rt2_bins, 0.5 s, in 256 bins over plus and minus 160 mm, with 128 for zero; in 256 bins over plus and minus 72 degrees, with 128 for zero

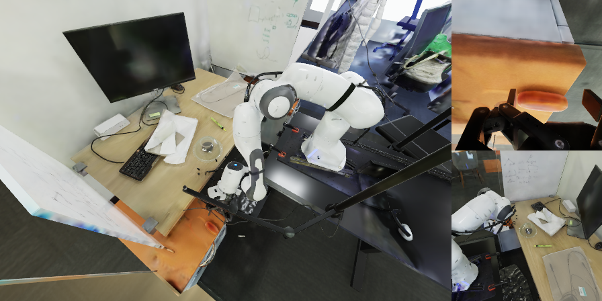R 269 549 -128, -4 53 -85, -100 -9 -1, 88. Camera 119 695 801, 31 -48 -82, -83 -55 0

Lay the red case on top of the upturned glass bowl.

0 128 129 127 128 128 128 0
